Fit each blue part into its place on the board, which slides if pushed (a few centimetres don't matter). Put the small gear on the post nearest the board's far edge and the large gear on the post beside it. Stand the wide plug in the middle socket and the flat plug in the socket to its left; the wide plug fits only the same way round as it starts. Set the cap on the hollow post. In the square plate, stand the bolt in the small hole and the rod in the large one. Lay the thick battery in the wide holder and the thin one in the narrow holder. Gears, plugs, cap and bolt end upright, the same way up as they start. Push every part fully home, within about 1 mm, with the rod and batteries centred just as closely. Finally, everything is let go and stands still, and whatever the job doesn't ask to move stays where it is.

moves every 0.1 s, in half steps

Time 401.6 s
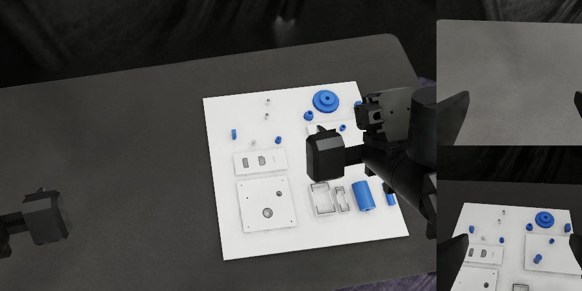C564 R546617311482562576598501522087 L424621284482567573597501522087

R499506506498500500500
R493520521492500498500
R483540537482498496500
R475560554477496492500
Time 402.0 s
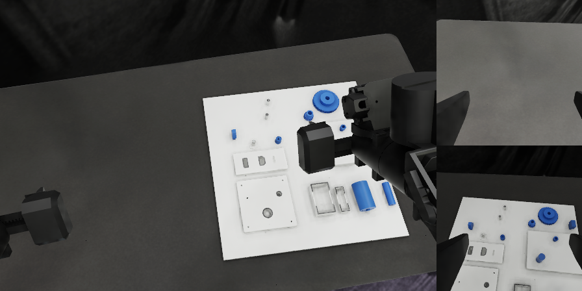C564 R545621315483567573597501522087 L424621284482567573597501522086

R473582563471496491500
R467600568467496490500
R465616568463494489500
R465628560463494489500
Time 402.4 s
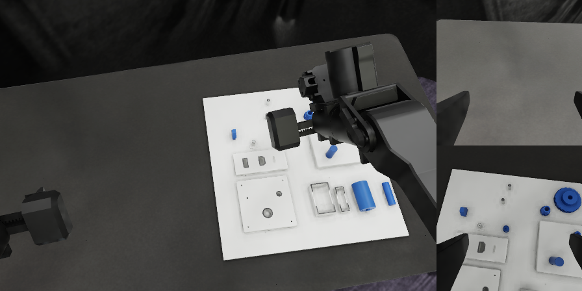C564 R538645329486584552597500525087 L424622284482567573597501522086

R470630550465494490500
R473624537467496490500
R476610525473496492500
R482586516479496493500
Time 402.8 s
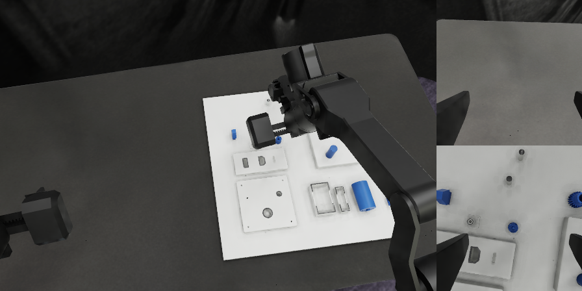C564 R533669336491594532596500528087 L424622284482567572597501522086

R491552510489498495500
R497520505
hold
hold
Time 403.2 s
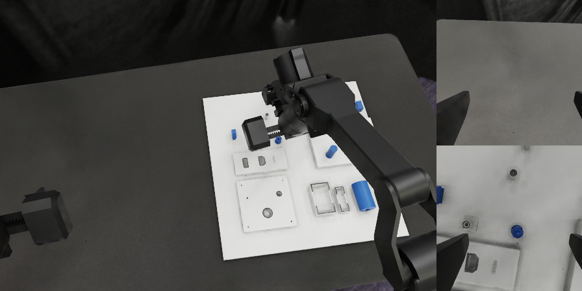C564 R532674336492596528596500529087 L424622284482567572597501522086

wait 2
R500510502500500500460
R499522504500500500460
R499530504500500500460
R501524502500500500476
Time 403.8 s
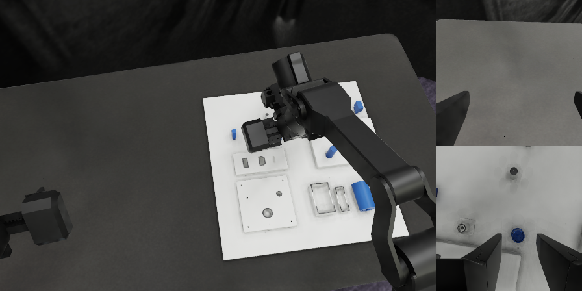C564 R532677337492595529596500529029 L424622284482567572597501522086

R500520500
R500520500
R500522500
R500520500
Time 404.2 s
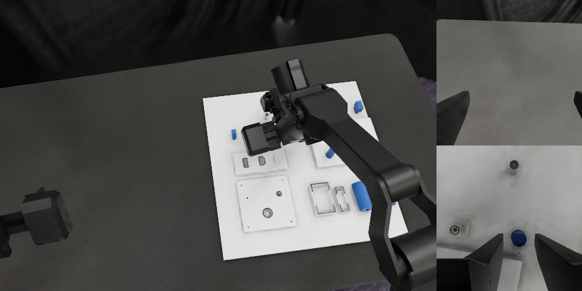C564 R532682337492595529596500529027 L424622284482567572597501522086

R500516500
R500516500
R500508500
R500504500498500500479
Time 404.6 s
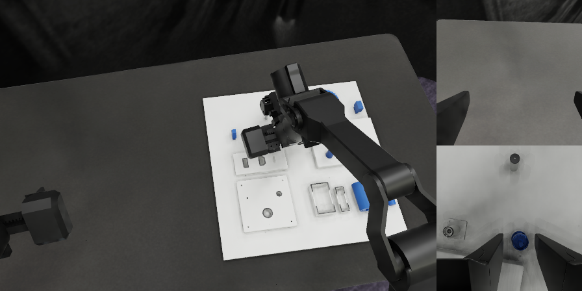C564 R532684337492595529596500529021 L424622284482567572597501522086

R500500500500500500479
R500500500500500500492
hold
hold
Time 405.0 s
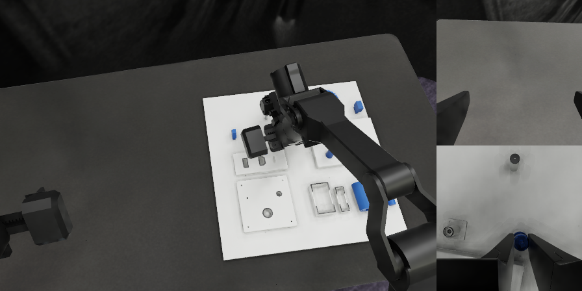C564 R532684337492596528596500529009 L424622284482567572597501522086

hold
R500492500
R500484500
R494476499
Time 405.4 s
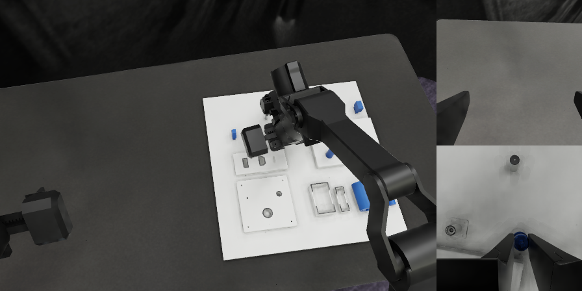C564 R532683337492596528596500529009 L424622284482567572597501522086

R488472497
R484472496
R490482500
R496494499
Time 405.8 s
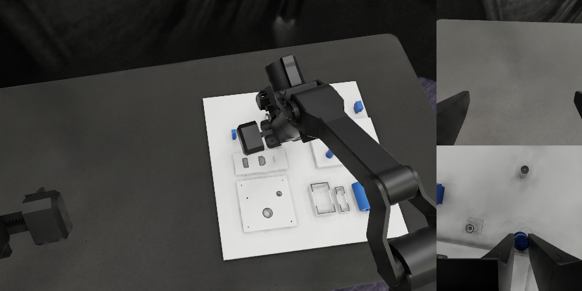C564 R529678336492596528595500530009 L424622284482567572597501522086

R500498500
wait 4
R473498500508498502500
R429502489519494507500
R415504484520494509500
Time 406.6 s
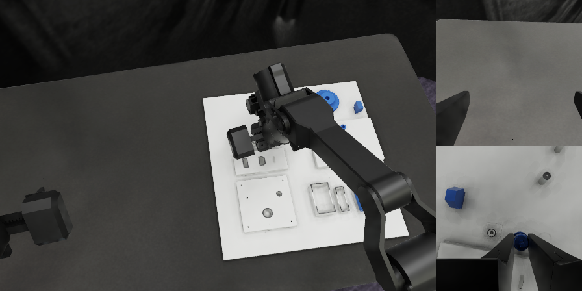C564 R521679335489593535595500532009 L424622284482567572597501522086

R453502489511498505500
R492500498
hold
hold
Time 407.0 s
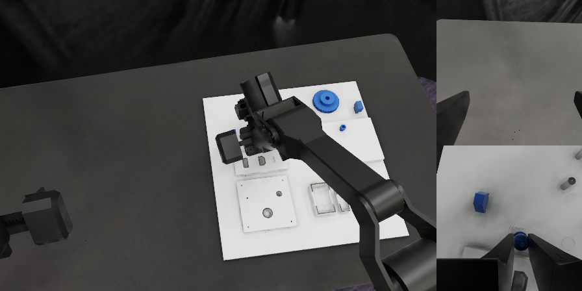C564 R518679335488592538595500531009 L424622284482567572597501522086

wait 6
R498506500
R498508500502498500500
R499506498
R500504498
hold
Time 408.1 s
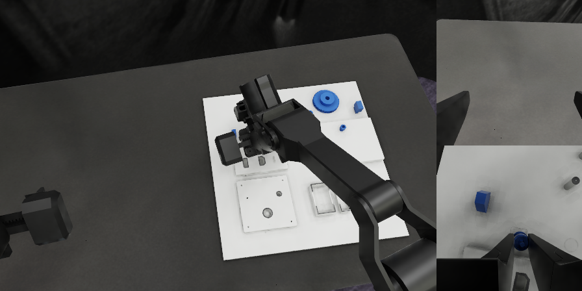C564 R517680334487591539595500532009 L424622284482567572597501522086

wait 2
R500504498
R500508498498500500500
R500508498
R500508502494500499500
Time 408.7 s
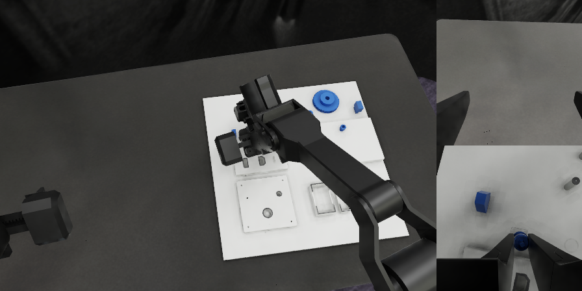C564 R517680335487591539595500532009 L424622284482567572597501522086

R500510502492500498500
R500508502484500496500
R500508500477500492500
R500504502485500494500
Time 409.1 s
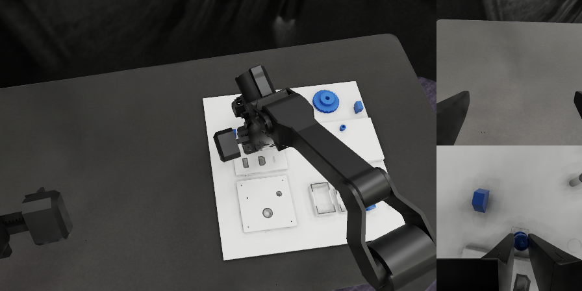C564 R517681335490595529595500532009 L424622284482567572597501522086

hold
hold
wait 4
R500502498498500500515
R500502498498500500515
